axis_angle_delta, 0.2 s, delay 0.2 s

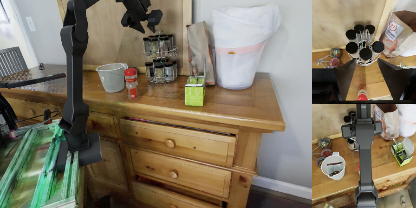R 379 250 269, 50 41 -76, 63 -77 0, 53. Camera 134 -593 347, 25 85 -46, 94 -32 -9

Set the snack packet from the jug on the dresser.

position: -0.6 -0.4 1.0; rotation: 0.50 -0.87 0.00 1.2; gripper: 5.3
